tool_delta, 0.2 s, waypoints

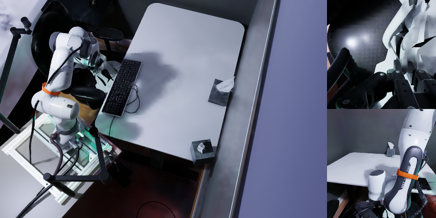R -516 1813 1271, -14 99 4, 80 9 59, 10. Camera 1710, 0 89 46, 100 0 0

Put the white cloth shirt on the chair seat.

R510500546499499503495
